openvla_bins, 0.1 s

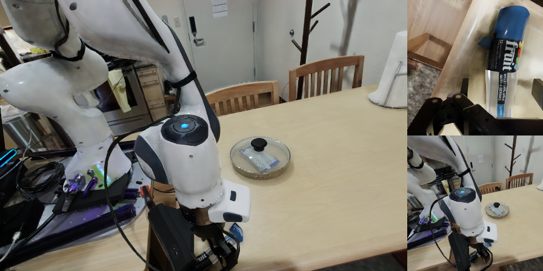R 27 273 469, 16 83 54, -55 -38 75, 76. Camera 494, -16 -83 -54

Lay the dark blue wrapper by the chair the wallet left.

128 128 128 128 128 128 218
